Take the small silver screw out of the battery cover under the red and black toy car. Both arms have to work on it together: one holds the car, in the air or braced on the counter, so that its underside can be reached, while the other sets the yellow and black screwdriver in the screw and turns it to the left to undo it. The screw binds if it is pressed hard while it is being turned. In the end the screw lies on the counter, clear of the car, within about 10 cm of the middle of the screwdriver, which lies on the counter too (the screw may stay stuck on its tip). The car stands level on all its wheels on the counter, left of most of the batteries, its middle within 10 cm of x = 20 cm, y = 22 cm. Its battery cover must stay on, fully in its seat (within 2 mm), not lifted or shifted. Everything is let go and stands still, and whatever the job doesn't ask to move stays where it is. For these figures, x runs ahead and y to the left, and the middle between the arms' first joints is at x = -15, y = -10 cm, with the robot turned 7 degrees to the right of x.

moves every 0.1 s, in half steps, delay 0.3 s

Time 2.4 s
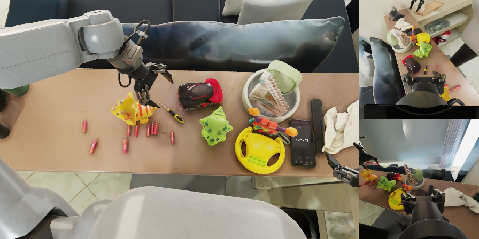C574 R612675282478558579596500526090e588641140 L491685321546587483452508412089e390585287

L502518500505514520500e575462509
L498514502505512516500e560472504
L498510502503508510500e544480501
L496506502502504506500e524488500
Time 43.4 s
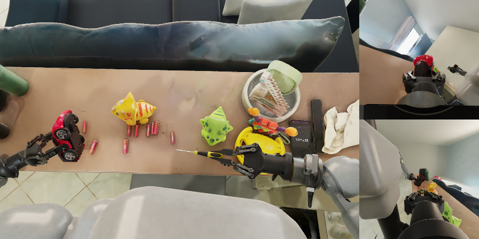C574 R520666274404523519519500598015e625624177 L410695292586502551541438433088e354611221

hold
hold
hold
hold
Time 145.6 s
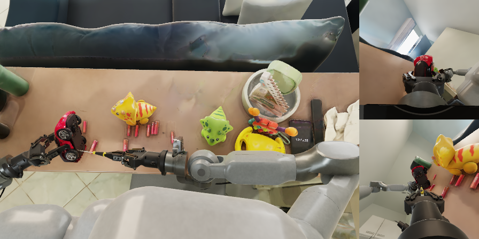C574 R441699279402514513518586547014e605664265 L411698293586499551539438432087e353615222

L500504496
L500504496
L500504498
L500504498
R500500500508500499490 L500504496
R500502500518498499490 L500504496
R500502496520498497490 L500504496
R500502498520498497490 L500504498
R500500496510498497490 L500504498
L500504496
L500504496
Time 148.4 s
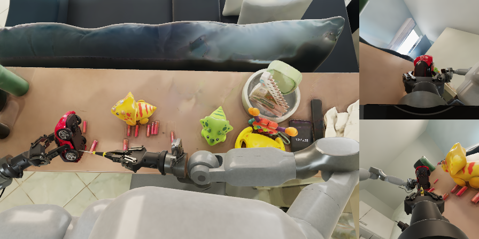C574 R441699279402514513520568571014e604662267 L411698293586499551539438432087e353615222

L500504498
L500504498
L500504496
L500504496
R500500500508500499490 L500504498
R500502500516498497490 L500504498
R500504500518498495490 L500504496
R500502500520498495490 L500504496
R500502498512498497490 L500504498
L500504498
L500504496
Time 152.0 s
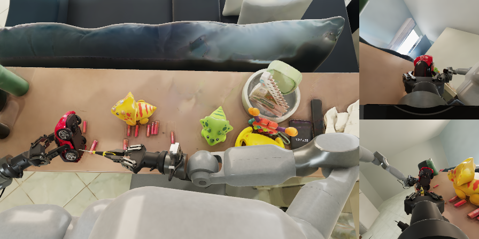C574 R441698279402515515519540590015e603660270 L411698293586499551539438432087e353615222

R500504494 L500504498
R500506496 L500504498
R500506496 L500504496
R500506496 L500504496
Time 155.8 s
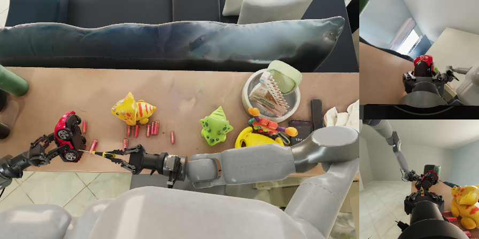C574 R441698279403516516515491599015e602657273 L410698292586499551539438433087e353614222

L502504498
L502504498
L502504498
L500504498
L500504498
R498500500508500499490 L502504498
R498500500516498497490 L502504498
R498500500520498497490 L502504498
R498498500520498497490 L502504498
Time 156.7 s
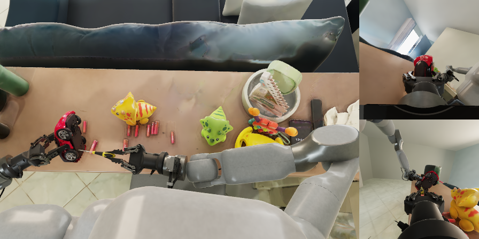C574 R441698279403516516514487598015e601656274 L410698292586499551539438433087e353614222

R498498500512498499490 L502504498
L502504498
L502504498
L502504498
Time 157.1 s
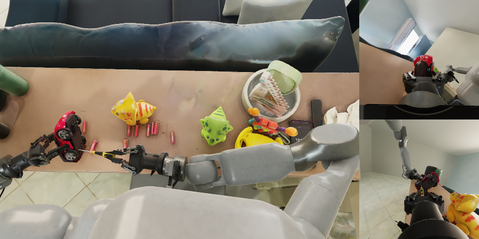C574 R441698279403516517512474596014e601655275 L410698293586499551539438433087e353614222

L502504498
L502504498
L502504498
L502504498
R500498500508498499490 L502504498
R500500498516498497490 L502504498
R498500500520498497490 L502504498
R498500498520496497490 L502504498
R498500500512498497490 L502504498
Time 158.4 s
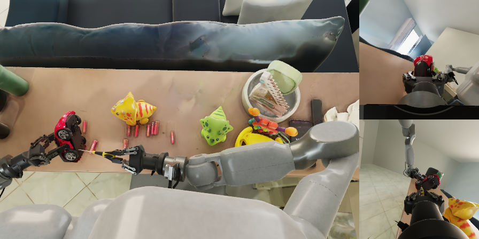C574 R441698279403516517509460591014e600654276 L410698293586499551539438433087e353614222

L502504498
L502504498
L502504496
R500498498508498499490 L502504498
R500498498516496497490 L502504498
R500500498520496497490 L502504498
R498500500520498497490 L502504498
R498500500512498497490 L502504496
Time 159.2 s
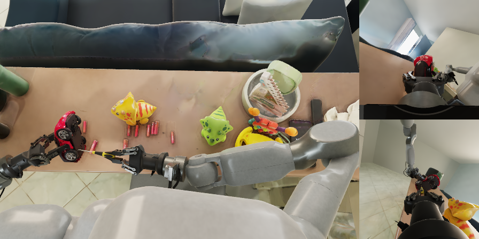C574 R441698279403517517508456590014e600654276 L410698293586499551539438433087e353614222

L502504498
L502504498
L502504498
L502504498
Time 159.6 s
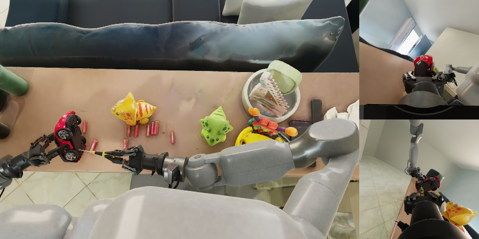C574 R441698279403517517506447585014e599653277 L410698293586499551539438433087e353614222

L502504498
L502504496
L502504498
R500500498508500499490 L502504498
R500500498516498497490 L502504498
R500500498518496497490 L502504498
R500500498520496497490 L502504496
R500500500512498497490 L500504498
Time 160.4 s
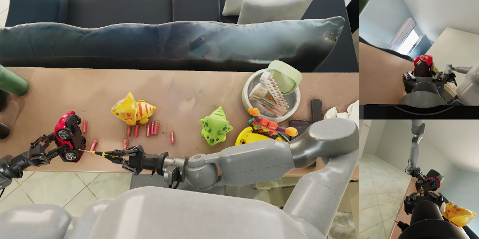C574 R441698278403517517505444582014e599652278 L410698293586499551539438433087e353614222

L500504498
L502504498
L502504498
L502504498
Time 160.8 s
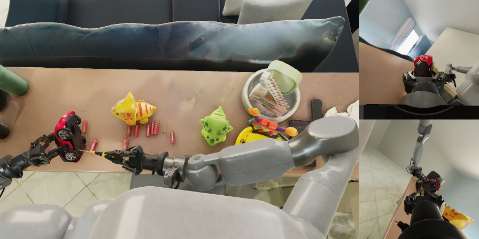C574 R441698278403517517502435576014e599651279 L410698293586499551539438433087e353614222

L500504498
L500504498
L502504498
R498500500508498499490 L502504498
R498500500516498497490 L502504498
R498500500520498497490 L500504498
R500500500520496497490 L500504498
R500500500512498497490 L502504496
L502504498
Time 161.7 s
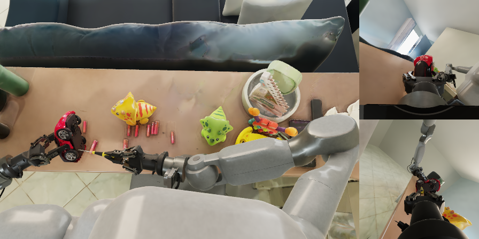C574 R440698278403517517501430572014e598651279 L410698293586499551539438433087e353614222

L502504498
L502504498
L502504498
L502504498
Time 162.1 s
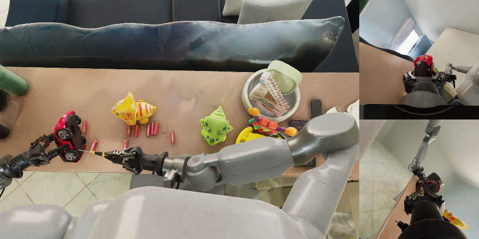C574 R440698278403517518499426567014e597650280 L410698293586499551539438433087e353614222

L502504498
L502504496
R498500500508498499490 L502504498
R498500502516496497490 L502504498
R498500502520496497490 L502504498
R498500500520496495490 L502504498
R498500500512498497490 L502504498
L502504496
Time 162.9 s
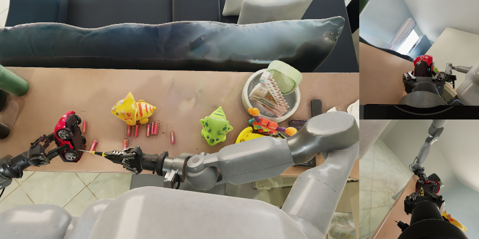C574 R440698278403517517497421561014e597649281 L410698293586499551539438433087e353614222

L502504496
L502504496
L502504498
L502504498
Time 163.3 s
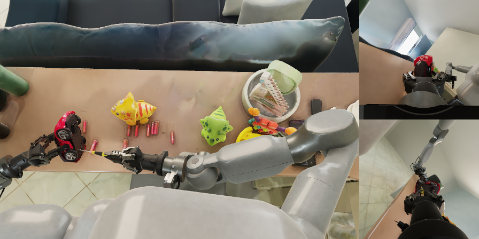C574 R440698278403517517495417555014e596648282 L410698293586499551539438433087e353614222

L502504496
L502504496
R500500500508498497490 L502504496
R500500500516498497490 L502504496
R500500500520496497490 L502504496
R500500500520496497490 L502504498
R500500500512498497490 L502504498
L502504496
L502504496
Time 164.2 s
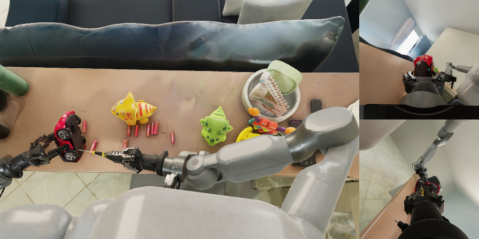C574 R440698278403517518492411545014e596647283 L410698293586499551539438433087e353614222

L502504496
L502504498
L502504498
L502504496
L502504496
R500500500508498497490 L502504496
R500500500516498497490 L502504498
R500500500520498497490 L502504498
R500500500518496497490 L502504496
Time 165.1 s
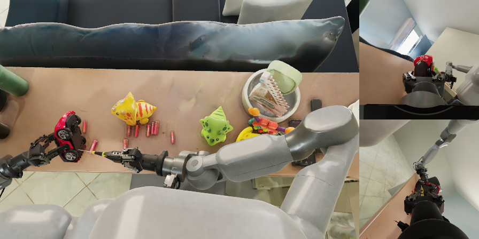C574 R440698278403518518491409541014e595646284 L410698293586499551539438433087e353614222

R500500500510498497490 L502504496
L502504496
L502504496
L502504498
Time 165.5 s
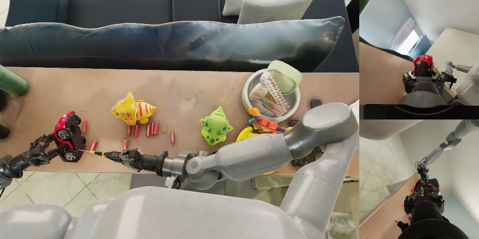C574 R440698278403518518488405530014e594644285 L410698293586499551539438433087e353614222

L502504498
L502504496
L502504496
L502504498
R498500500508498497490 L502504498
R498500500518496497490 L502504496
R498500500520496495490 L502504496
R498500500520496495490 L502504498
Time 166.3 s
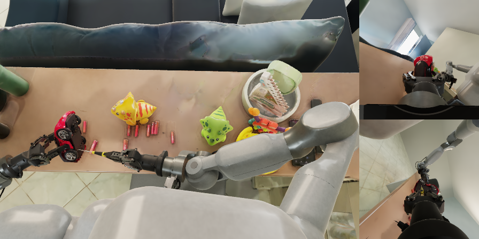C574 R440698278403518518488405529014e593644285 L410698293586499551539438433087e353614222

R498500500512498497490 L502504498
L502504496
L502504496
L502504496
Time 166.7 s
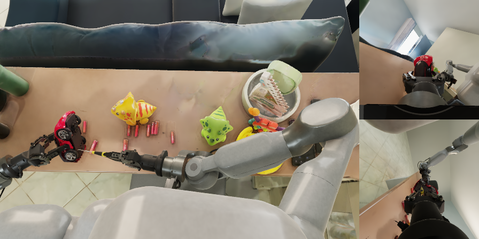C574 R440698278403519518484403516014e592641287 L410698293586499551539438433087e353614222

L502504496
L502504496
L502504496
L502504496
R500500500508498497490 L502504498
R500500500516498497490 L502504496
R500500500520496497490 L502504496
R500500500520496497490 L502504496
R500500502512498497490 L502504496
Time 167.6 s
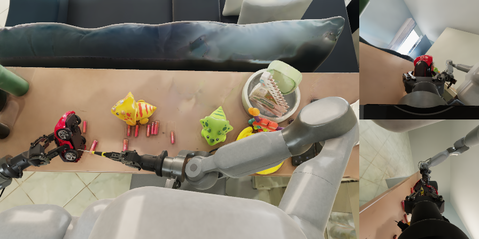C574 R440698278403519518483402512014e591641287 L410698293586499551539438433087e353614222

L502504498
L502504496
L502504496
L502504496
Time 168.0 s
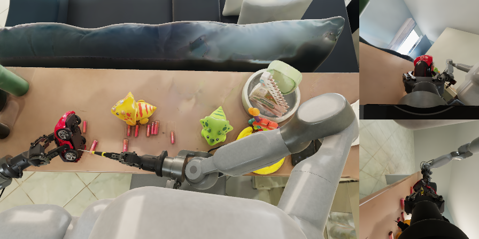C574 R440698278403519519481402501014e590639289 L410698293586499551539438433087e353614222

L502504496
L502504498
L502504498
R502500500 L502504496
R506498500 L502504496
R510498497 L502504496
R512498497 L502504498
R512498497 L502504498
R512498499e521506485 L502504498
R510498497e521510485 L502504498
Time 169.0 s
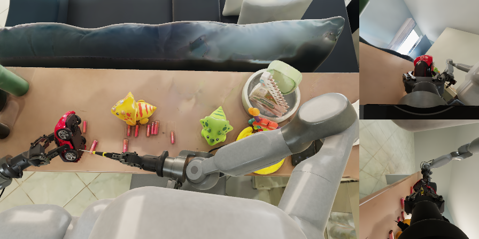C574 R441698278404519519481402501014e590638288 L410698292586499551539438433087e353614222

R510500499 L502504498
R510498495 L500504498
R510498495 L500504498
R512498495 L500504498
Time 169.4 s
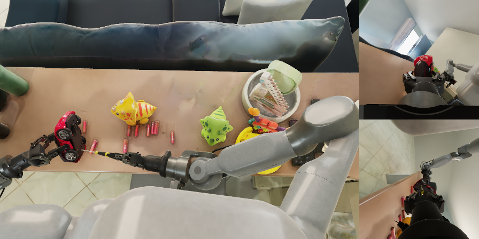C574 R443698278404519519481402500014e593638287 L410698292586499551539437433087e353614222

R512498497 L500504498
R512498497e519506485 L500504498
R510498497e519508485 L500504498
R506500500 L500504498
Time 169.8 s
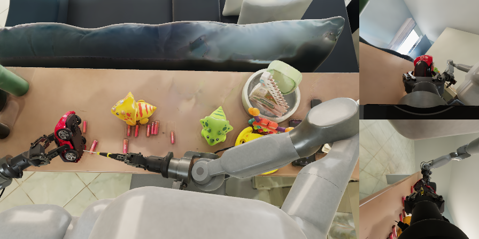C574 R445697277404519519481402501014e595638285 L410698292586499551539437433087e353614222

L500504498
L500504498
L500504498
L500504498
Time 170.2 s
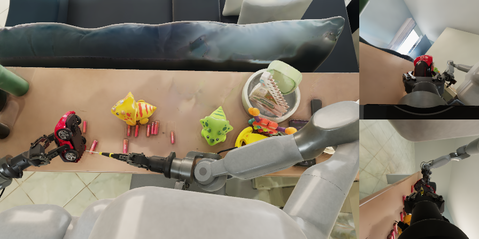C574 R447697277404519519481402501014e598638283 L410698292586499551539437433087e353614222

L500504498
L500504498
L500504498
R516490499488500499490 L498494500508500507490
R530482498476502498490 L494484502519500513490
R534476506478504497490 L492486505523498517490
R530478506482504499490 L494488506525500514490
R528480506482504499490 L498488506525500514490
R518488507490502499490 L498490506515500509490e502506470
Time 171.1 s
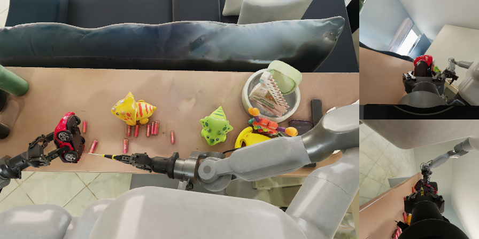C574 R450696276404522516480403512014e602636280 L410697292586501551543445428087e353613220

R518488507492502499490 L500490504513502509490e504508462
R522486503486502499490 L502490504519502513490
R528482502482502499490 L502490506523502517490
R518490505490502499490 L502492504513502509490
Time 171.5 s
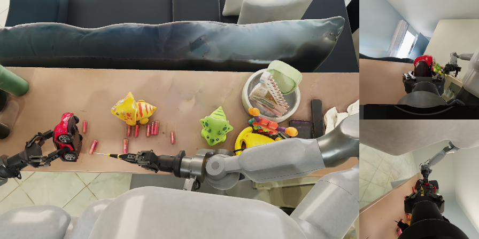C574 R455693276404525515479405524014e609631275 L410697292587503549547460421087e354613216

R518490507490504499490 L500492504513502509490e506512464
R524488500484502497490 L502494502517504515490e507514453
R528484502482502497490 L502492504519502517490
R518490507490502499490 L502492504513502509490
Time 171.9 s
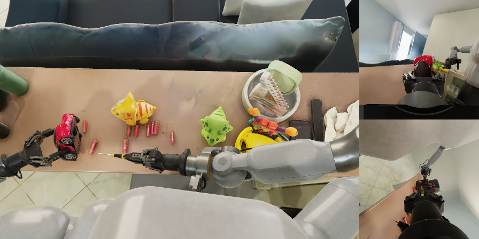C574 R458690275404526513479408532014e612627271 L410696292587506548548472417087e354613212

R518490505490502499490 L504494504511502511490
R524490500484502499490 L508496501515506519490e513516451
R528484504484504499490 L508496499515506521490e516522441
R526490506480506495490 L510498501516506525490
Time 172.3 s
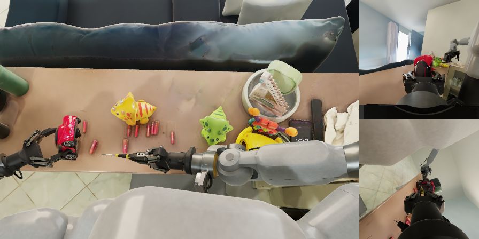C574 R462688275405528511478412542014e617624265 L411696291588510547548485413087e356614205

R522492507476506494490 L516500499516508531490
R516496507475508492490 L516502497516510533490e521510447
R513498509475508492490 L518502495516510533490e524520440
R510500507475508492490 L518502499514508535490
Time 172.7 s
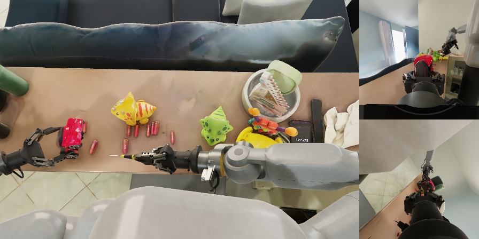C574 R467686275406532508478420555014e620620260 L413697291587521544544503410087e359616196

R511500509477508489490 L518502501510508537490
R511500509477508489490 L520502501506508538490
R508498507477506491490 L522500503504506538490e518498469
R509502509475508492490 L522498507504506538490e515496477
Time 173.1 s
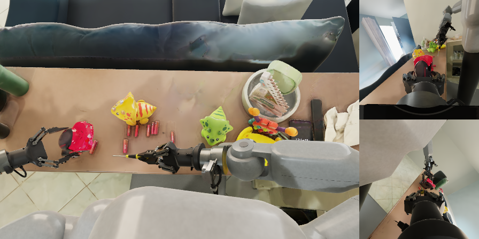C574 R470687275408540506476434571014e621617257 L416699290582539541534523409087e363617187

R511504511475508490490 L523494515504506536490
R509502509479506491490 L515492523504504526490
R507500512484506493490 L508492528503504518490
R507502510486506493490 L500496530501504514490
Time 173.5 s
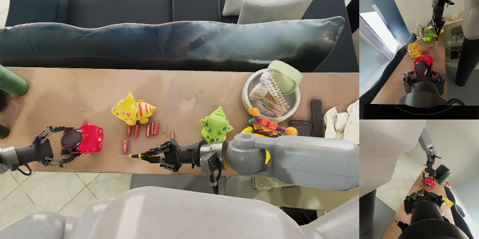C574 R471687276411546503476450584014e621614257 L419702290569561539523532408087e365616182

R508502507486504493490 L500494530501504512490
R508502507484504493490 L498494530501502510490
R507502512484506493490 L496494530503502510490
R507502510486506493490 L494494530503502510490e486494531
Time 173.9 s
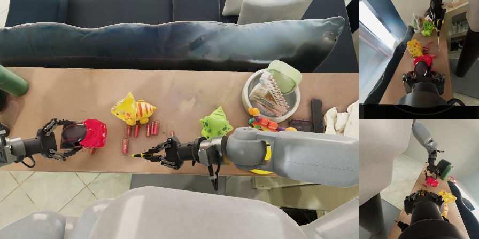C574 R473688276414551499478463590014e621612257 L419702296561570538516535408087e363616185

R506502508486504493490 L494494532501502510490e484492533
R506502508484504493490 L494496530501502510490
R507504510484506493490 L494496530501502510490
R506504508484506493490 L492496531501502508490
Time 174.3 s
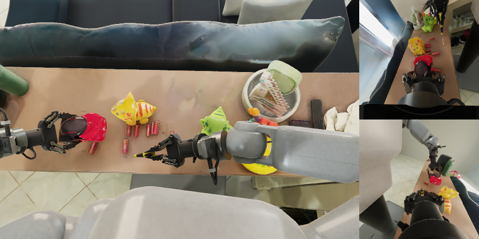C574 R474688277416554496479476595014e620610258 L418702301556574537513537408087e361617191

R508502505484506493490 L492494533501502508490
R508502507486504493490 L490496533501502510490
R507502510486504493490 L494494532503502510490
R507502510484506493490 L494494532503502510490
